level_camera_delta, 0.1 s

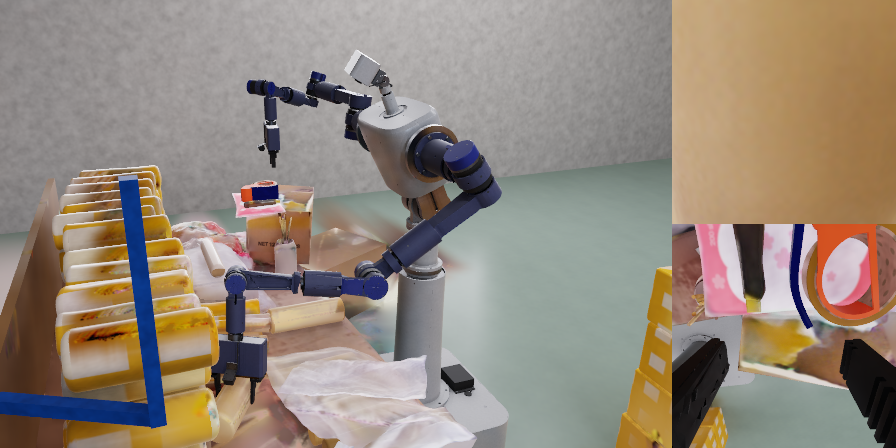R -245 561 2234, 0 100 0, -21 0 98, 50. L -247 894 1218, -3 98 -20, -98 1 19, 80. Base. Head -11 60. Camera 975, 0 34 94, 100 0 0

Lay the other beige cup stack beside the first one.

R500500500500500500501 L506453503500501500459 B500500500
